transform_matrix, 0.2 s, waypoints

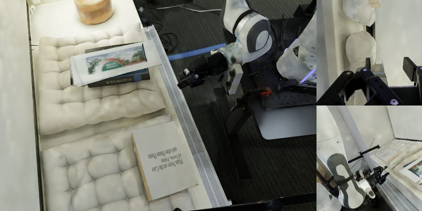R 457 51 91, 94 33 -6, 6 1 100, 52. Camera 589 486 749, -6 -47 -88, -99 13 0
matrix: -0.325 0.058 0.944 0.457 0.946 0.009 0.325 0.051 0.010 0.998 -0.058 0.091; gripper: 0.052

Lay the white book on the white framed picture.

matrix: -0.435 0.094 0.895 0.456 0.900 0.048 0.432 0.120 -0.003 0.994 -0.106 0.084
